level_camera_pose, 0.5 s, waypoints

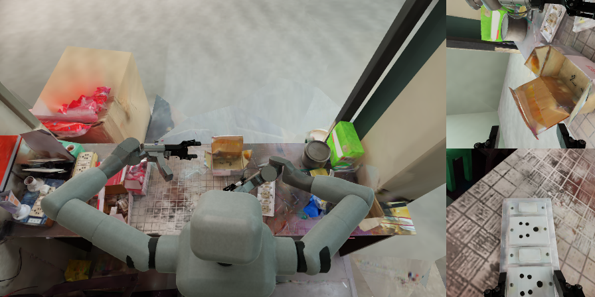R 14 1146 408, -68 70 -22, -55 -29 78, 56. L -120 990 573, 92 34 21, -28 92 -26, 69. Camera 1182, 0 86 51, 100 0 0
R504787352432570478445471578056 L470747393592534521472592474069

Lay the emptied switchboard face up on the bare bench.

R504787352432570478445471578070 L469748394591536520473588461070
